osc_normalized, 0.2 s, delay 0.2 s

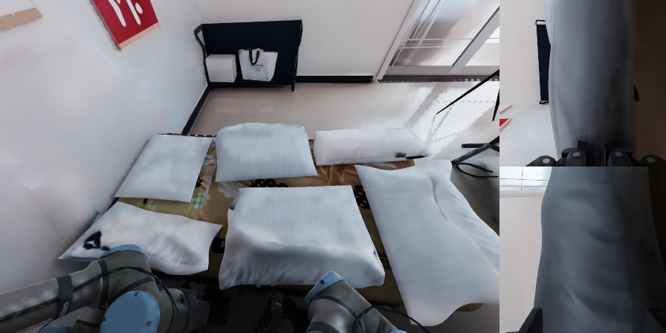R 111 -70 119, 97 -25 4, 3 -1 -100, 87. L 162 568 103, 98 -10 -16, -16 3 -99, 15. Camera 68 -3 907, 62 11 -78, 12 -99 -5

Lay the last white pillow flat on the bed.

[0.000, 0.000, 0.000, 0.000, 0.000, 0.000, -1.00, 0.026, 0.040, -0.026, 0.002, 0.040, 0.001, 0.90]
